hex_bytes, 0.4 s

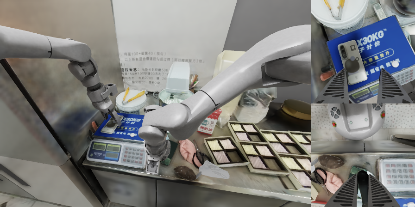R 11 559 334, 5 95 29, -99 0 17, 29. L -247 498 525, 9 99 15, 86 0 -51, 95. Base. Camera 685, 0 58 81, 100 0 0

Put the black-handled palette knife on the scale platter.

532B3B6EC8748BC8E6D85800800800800800800323800800800
